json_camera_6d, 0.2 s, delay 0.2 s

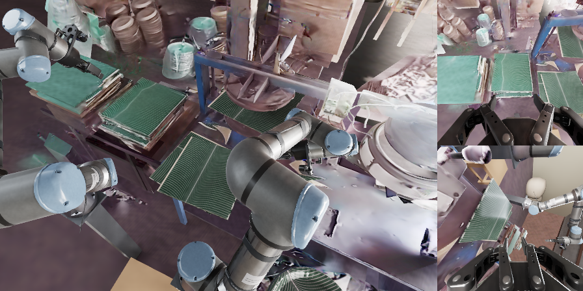R 187 36 985, -89 13 43, -45 -29 -84, 37. L -498 -287 980, 20 19 96, 89 38 -26, 88. Camera 1061, 0 -61 -79
{"right": {"position": [0.187, 0.036, 0.985], "rotation": [-0.015, 0.948, -0.319, -0.450, -0.291, -0.844], "gripper": 0.037}, "left": {"position": [-0.498, -0.287, 0.980], "rotation": [0.413, -0.906, 0.093, 0.888, 0.378, -0.263], "gripper": 0.088}}

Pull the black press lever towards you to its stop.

{"right": {"position": [0.194, 0.137, 0.939], "rotation": [0.641, 0.746, -0.177, -0.592, 0.334, -0.734], "gripper": 0.037}, "left": {"position": [-0.498, -0.287, 0.980], "rotation": [0.413, -0.906, 0.093, 0.888, 0.378, -0.263], "gripper": 0.088}}
